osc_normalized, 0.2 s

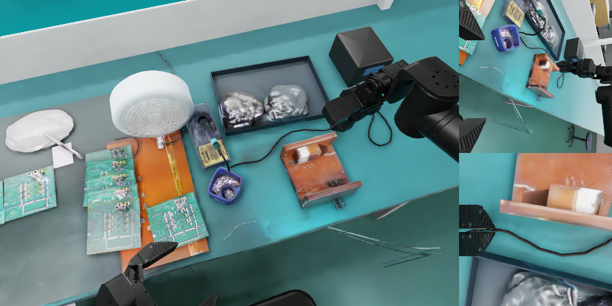R 522 -414 28, 17 1 -99, 97 17 17, 4. L 249 43 155, 35 -77 -53, -91 -41 -1, 108. Camera 165 11 763, 43 -13 -89, -29 -96 0

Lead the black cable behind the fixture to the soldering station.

[-0.010, -0.010, -0.064, -0.013, 0.031, 0.048, 1.00, 0.000, 0.000, 0.000, 0.000, 0.000, 0.000, -0.99]
